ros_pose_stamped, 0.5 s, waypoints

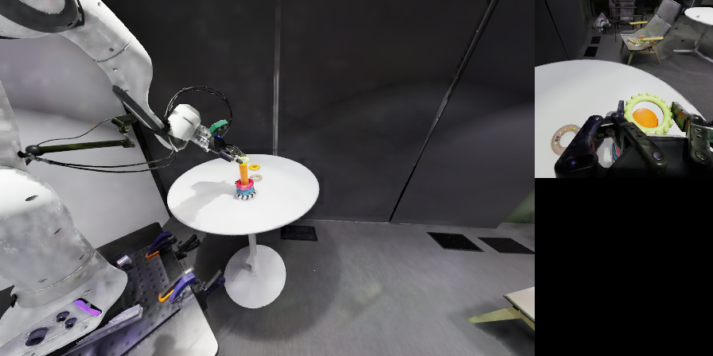R 590 96 216, 55 -66 -50, -77 -64 1, 64. Camera 192 -485 498, 61 63 -49, 72 -70 -1
pose: {position: {x: 0.5900, y: 0.0961, z: 0.2158}, orientation: {x: 0.787, y: -0.363, z: 0.451, w: 0.214}}
gripper: {position: 0.0636}

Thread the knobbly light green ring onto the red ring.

pose: {position: {x: 0.5912, y: 0.0961, z: 0.1706}, orientation: {x: 0.787, y: -0.361, z: 0.455, w: 0.209}}
gripper: {position: 0.0440}
